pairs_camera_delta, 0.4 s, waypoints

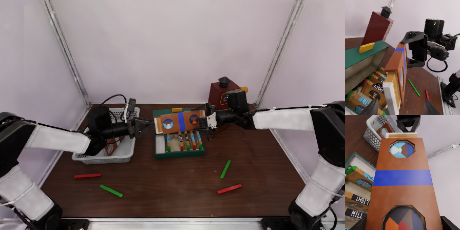R 97 19 711, -92 9 38, -14 -99 -9, 79. L -91 35 663, 94 -17 29, 32 14 -94, 54. Camera 659, 0 -77 -63

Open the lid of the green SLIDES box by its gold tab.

R: position x=-11 y=+15 z=-3 rotation rx=+5.2 ry=-4.0 rz=-2.8 grip=-41 | L: position x=+1 y=+3 z=+0 rotation rx=-0.4 ry=+0.3 rz=+0.5 grip=+1
